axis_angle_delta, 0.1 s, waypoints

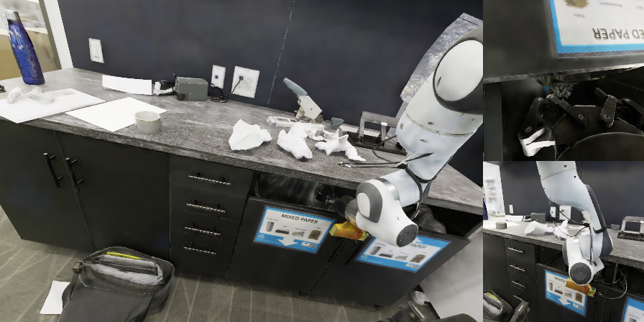R 668 -214 -149, 89 -3 -45, 11 98 15, 88. Camera 122 342 365, 81 -25 -53, -18 -97 18

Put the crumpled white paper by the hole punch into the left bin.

position: -4.6 0.7 1.6; rotation: 0.33 0.92 0.22 0.4; gripper: 8.8
